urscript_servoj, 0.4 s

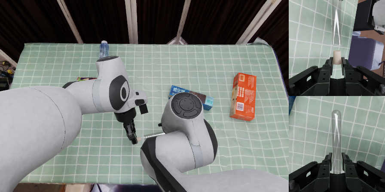R joints -2 -6 25 -157 5 151 49, 365 -102 118, 0 -1 -100, -97 -25 1, 19. L joints -21 13 1 -133 -27 113 28, 336 34 115, -58 -24 -78, -76 -20 62, 17. Camera 229 -13 834, 37 2 -93, 6 -100 0
servoj([-0.0329, -0.1037, 0.4365, -2.7418, 0.0889, 2.6431, 0.8553]) # right
rq_move(199) # right
servoj([-0.3662, 0.2343, 0.0229, -2.3152, -0.4799, 1.9673, 0.4829]) # left
rq_move(203) # left

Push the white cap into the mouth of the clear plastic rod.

rq_move(255) # right
servoj([-0.3683, 0.2462, 0.0142, -2.2956, -0.4875, 1.9685, 0.4670]) # left
rq_move(254) # left
